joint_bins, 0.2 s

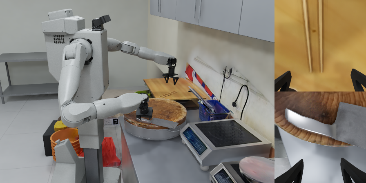R joints -10 -54 31 114 0 -32 66, 438 -170 189, 3 53 -84, 100 -4 1, 57. L joints 62 64 -76 -62 -18 -42 69, 617 591 200, -1 -3 -100, -76 65 -2, 89. Camera 563 -1684 935, -11 93 -34, 99 12 0

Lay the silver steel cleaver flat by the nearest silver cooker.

109 130 145 124 143 140 147 144 131 129 124 128 129 128 125 255
